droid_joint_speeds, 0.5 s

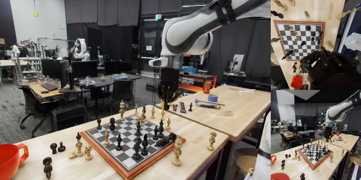R joints 7 -32 -11 -148 -5 116 -91, 371 -24 200, -2 2 -100, -100 -2 2, 0. Camera 28 472 418, 72 -65 -25, -66 -75 5

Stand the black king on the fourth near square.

[-0.05, -0.02, 0.25, -0.19, -0.23, 0.24, 0.39, 0.49]
